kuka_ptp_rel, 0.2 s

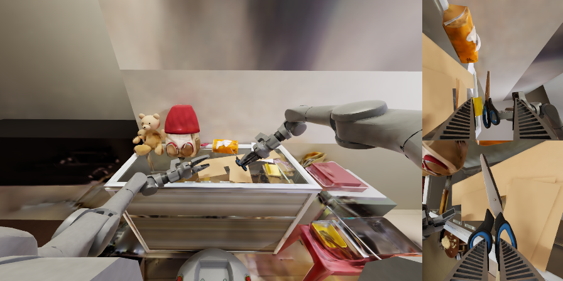R joints 22 -33 -119 -38 101 -67 53, 458 -163 111, 3 65 -76, 16 -75 -64, 18. L joints 47 23 10 -52 -71 58 -51, 477 48 116, 47 -88 8, -15 0 99, 68. Base. Camera -107 27 596, 87 0 -50, 0 -100 1

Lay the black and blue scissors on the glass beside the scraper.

R: PTP_REL {A1 -4.34, A2 -2.90, A3 3.78, A4 -1.22, A5 5.61, A6 0.66, A7 1.33}
R: GRIP(11.1)
L: PTP_REL {A1 -1.23, A2 0.67, A3 1.53, A4 1.40, A5 -0.12, A6 0.58, A7 -1.00}
L: GRIP(70.0)
